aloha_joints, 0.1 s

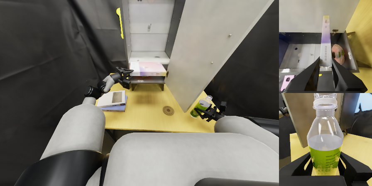R joints 24 100 -25 -104 84 -66 -52, 385 -341 146, 68 74 0, 74 -68 0, 58. L joints 10 36 16 -134 -28 -39 -35, 507 110 339, 60 -80 -4, -3 3 -100, 30. Torso joints 621. Base. Camera 63 61 597, 71 1 -70, 0 -100 -1
[0.177, 0.631, 0.282, -2.337, -0.490, -0.675, -0.616, 0.33, 0.411, 1.748, -0.433, -1.811, 1.464, -1.145, -0.915, 0.64, 0.621, 0.000, 0.000, 0.000]

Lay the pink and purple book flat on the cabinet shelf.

[0.163, 0.623, 0.261, -2.338, -0.504, -0.663, -0.616, 0.00, 0.411, 1.748, -0.433, -1.811, 1.464, -1.145, -0.915, 0.62, 0.621, 0.000, 0.000, 0.000]
